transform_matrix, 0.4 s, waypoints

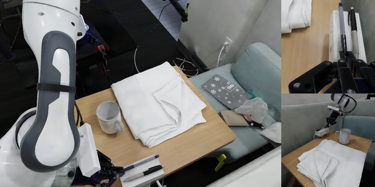R 707 -97 104, 22 68 -70, 97 -16 16, 11. Camera 882 -125 717, -52 32 -79, 52 85 0
matrix: 0.005 0.975 0.224 0.707 0.713 -0.160 0.683 -0.097 0.701 0.157 -0.696 0.104; gripper: 0.011

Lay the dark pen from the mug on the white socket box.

matrix: 0.024 0.977 0.214 0.709 0.701 -0.169 0.692 -0.097 0.712 0.134 -0.689 0.096; gripper: 0.000
